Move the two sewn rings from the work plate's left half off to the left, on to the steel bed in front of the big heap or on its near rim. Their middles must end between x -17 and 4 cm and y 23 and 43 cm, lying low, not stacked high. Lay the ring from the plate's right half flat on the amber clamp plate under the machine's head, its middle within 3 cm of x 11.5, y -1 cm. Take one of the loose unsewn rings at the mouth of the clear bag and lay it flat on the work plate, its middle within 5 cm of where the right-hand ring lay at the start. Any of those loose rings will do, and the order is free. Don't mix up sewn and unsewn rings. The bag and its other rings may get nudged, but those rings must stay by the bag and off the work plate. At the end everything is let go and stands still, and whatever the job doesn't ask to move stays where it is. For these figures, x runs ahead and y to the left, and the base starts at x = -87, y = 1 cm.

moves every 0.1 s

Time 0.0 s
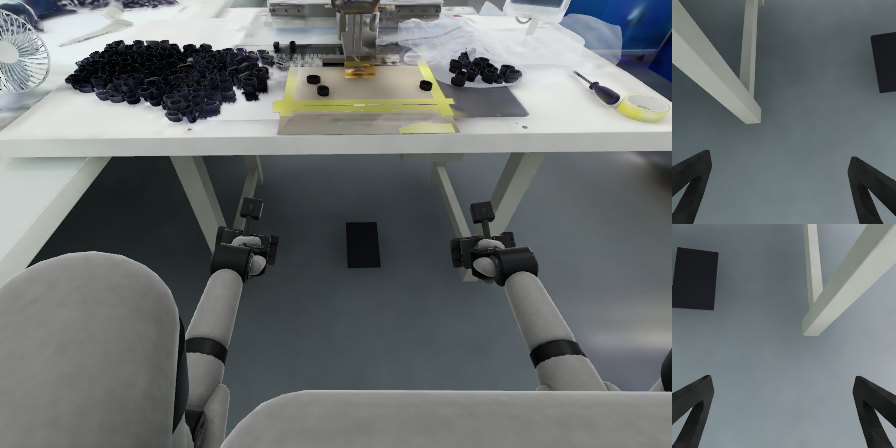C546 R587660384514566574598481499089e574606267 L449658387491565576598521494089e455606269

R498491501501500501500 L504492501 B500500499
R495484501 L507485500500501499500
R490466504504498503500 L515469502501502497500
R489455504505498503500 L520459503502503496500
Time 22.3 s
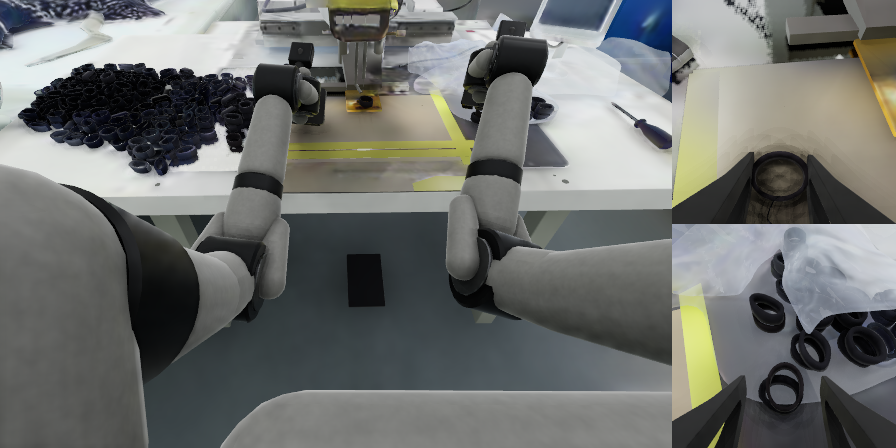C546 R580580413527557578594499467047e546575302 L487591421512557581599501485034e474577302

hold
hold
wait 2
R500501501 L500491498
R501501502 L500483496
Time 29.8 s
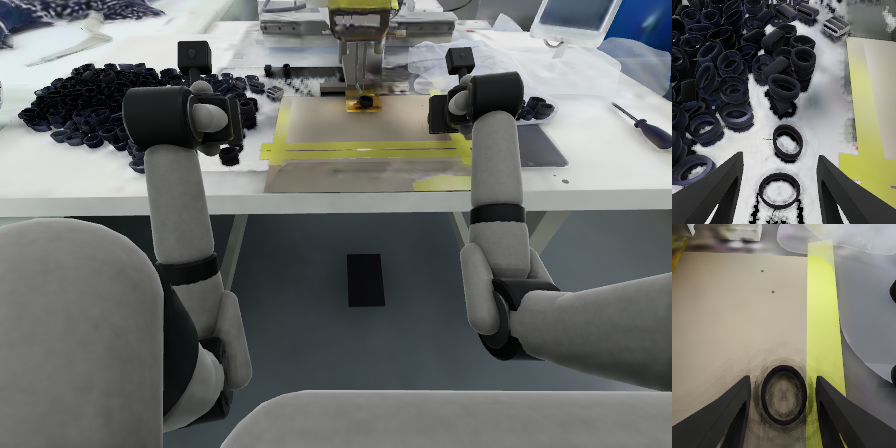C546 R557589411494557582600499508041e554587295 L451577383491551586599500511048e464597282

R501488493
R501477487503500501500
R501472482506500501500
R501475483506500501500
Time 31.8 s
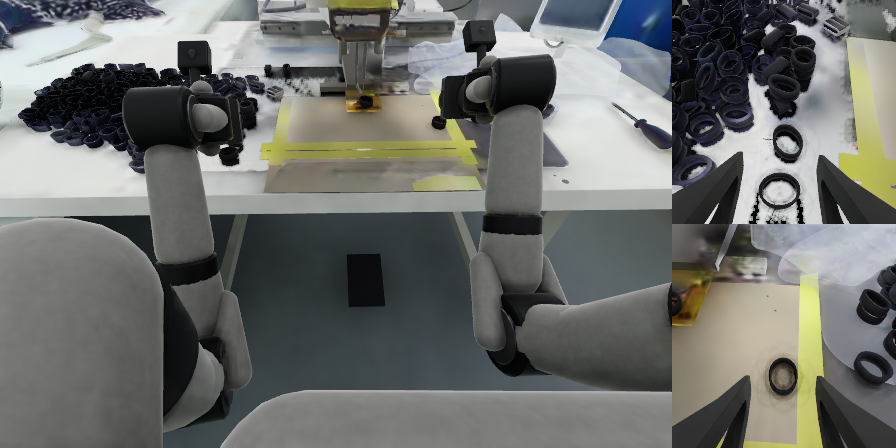C546 R557575402494549587600499508041e556590292 L451577383491551586599500511048e464597282

hold
hold
hold
hold
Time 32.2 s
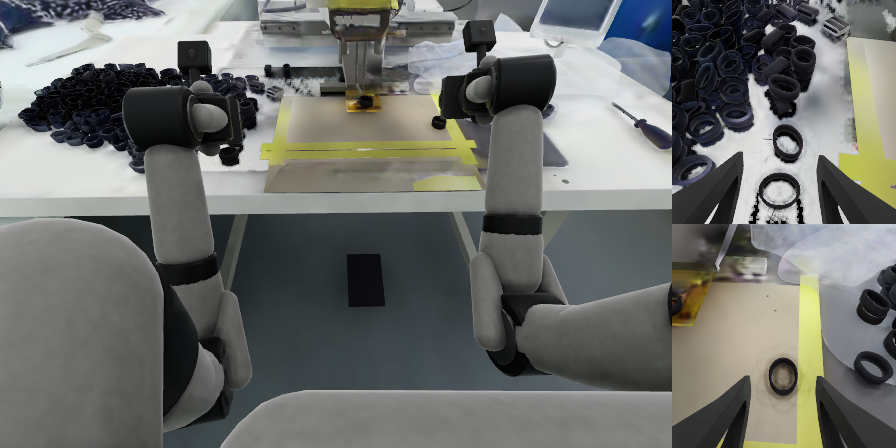C546 R557575402494549587600499508041e556590292 L451577383491551586599500511048e464597282

done
